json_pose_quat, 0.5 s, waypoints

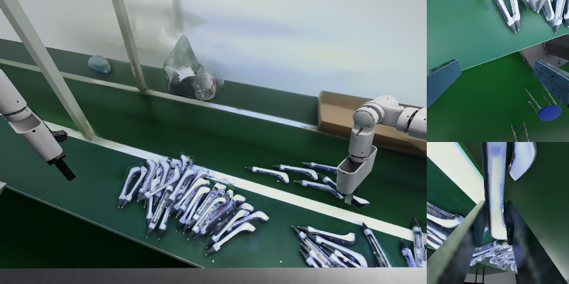R 405 -483 65, -24 -23 -94, 62 -78 3, 19. L 411 430 237, -6 -3 -100, -63 -78 6, 94. Base. Camera 59 -1 709, 69 -1 -72, 0 -100 1
{"right": {"position": [0.405, -0.483, 0.065], "rotation": [0.071, 0.932, 0.322, -0.153], "gripper": 0.019}, "left": {"position": [0.411, 0.430, 0.237], "rotation": [0.022, 0.942, -0.334, -0.021], "gripper": 0.094}, "base": [0.000, 0.000, 0.000]}

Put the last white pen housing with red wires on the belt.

{"right": {"position": [0.422, -0.507, 0.065], "rotation": [0.082, 0.904, 0.388, -0.156], "gripper": 0.000}, "left": {"rotation": [0.022, 0.942, -0.333, -0.021]}}
